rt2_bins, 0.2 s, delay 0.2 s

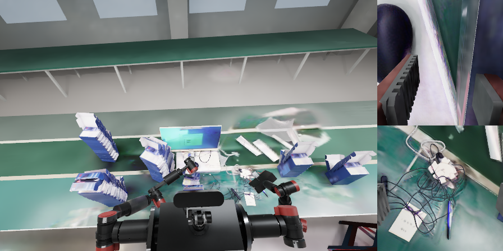R 316 -411 325, 59 -1 -81, 46 -81 35, 70. L 472 13 135, 22 -10 -97, -94 25 -23, 30. Camera -94 25 1356, 66 0 -75, -3 -100 -3

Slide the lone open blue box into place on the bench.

0 128 128 128 128 128 128 0 135 127 128 127 121 128 146
